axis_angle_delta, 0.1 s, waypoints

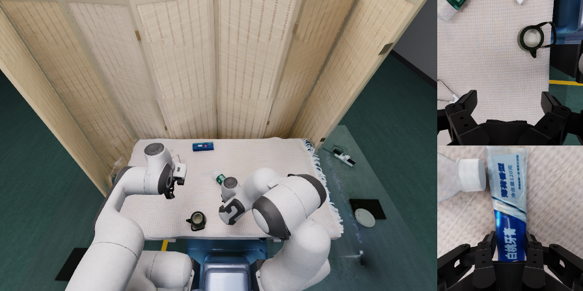R 343 -29 29, 0 0 -100, -77 -64 0, 37. L 332 249 321, 1 1 -100, -100 3 -1, 85. Camera -43 0 1138, 62 3 -79, 2 -100 -3

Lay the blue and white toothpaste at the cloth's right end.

right position: -0.1 0.0 3.8; rotation: -0.08 0.36 -0.93 0.9; gripper: 0.0
left position: 1.0 -1.5 -1.0; rotation: 0.01 0.82 0.57 0.1
